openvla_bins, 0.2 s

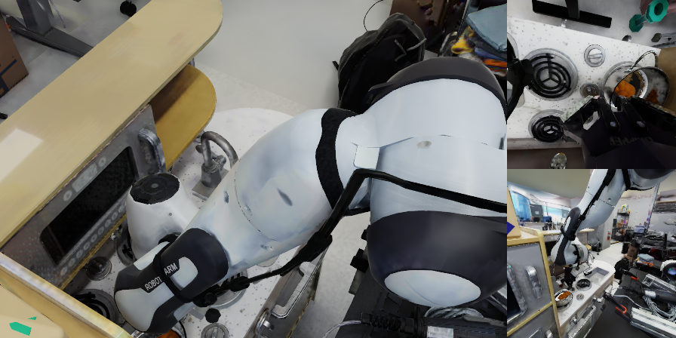R -153 270 967, -4 72 69, -36 64 -68, 19. Camera 983, 0 -63 -78

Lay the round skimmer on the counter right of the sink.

132 107 115 128 127 133 96
